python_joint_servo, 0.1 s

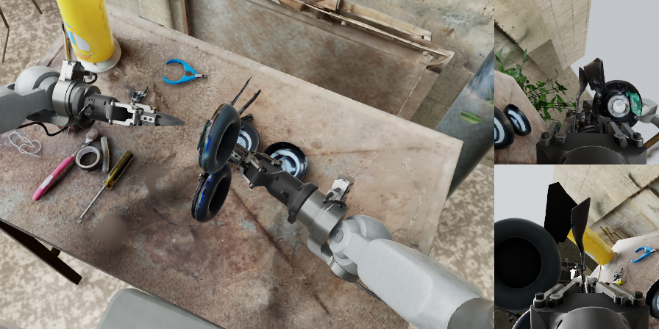R joints 19 40 -100 89 125 16 -49, 494 -6 162, 32 95 -2, 63 -23 -74, 8. L joints 13 -43 46 -63 -93 21 73, 490 84 178, 8 -99 13, -57 6 82, 38. Camera 102 -208 960, 41 16 -90, 36 -93 0
right.servo_j([0.323, 0.698, -1.745, 1.551, 2.189, 0.283, -0.857])
right.gripper.move(0.008)
left.servo_j([0.223, -0.750, 0.799, -1.101, -1.622, 0.372, 1.268])
left.gripper.move(0.038)

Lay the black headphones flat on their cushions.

right.servo_j([0.284, 0.699, -1.730, 1.555, 2.216, 0.313, -0.890])
right.gripper.move(0.000)
left.servo_j([0.222, -0.762, 0.795, -1.121, -1.629, 0.371, 1.242])
